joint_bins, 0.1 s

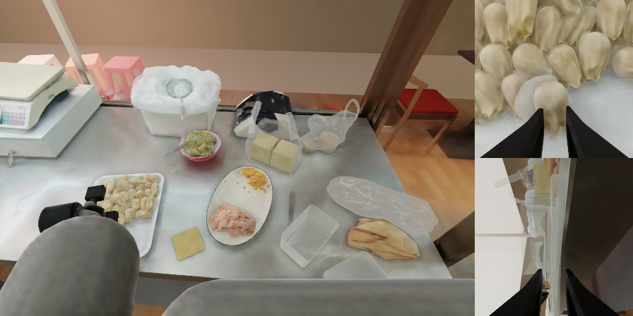R joints 49 4 49 -98 43 61 -81, 225 -285 6, 91 41 0, -1 0 -100, 20. L joints 23 35 27 -114 34 68 -3, 403 435 48, 41 10 -90, 23 -97 0, 19. Torso joints 708. Base. Camera 65 61 681, 71 0 -71, 0 -100 0

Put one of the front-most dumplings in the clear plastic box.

128 128 128 128 128 128 128 62 128 128 130 125 129 130 128 48 128 128 128 128
